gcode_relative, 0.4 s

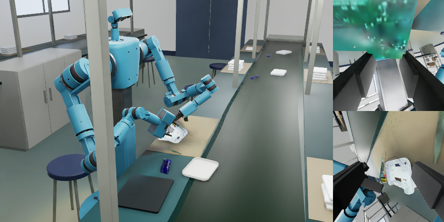R 339 -27 136, 28 78 -56, -43 -41 -80, 61. L 294 95 136, -70 -44 -57, 36 -90 25, 30. Camera 901 -1678 879, -32 88 -34, 94 34 0

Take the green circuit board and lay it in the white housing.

T1 G91 G1 X16.3 Y-31.9 Z-9.1 A-18.0 B11.1 C-15.6 S61.4
T2 G91 G1 X-23.2 Y9.6 Z-32.9 A10.9 B-15.7 C-14.9 S0.0
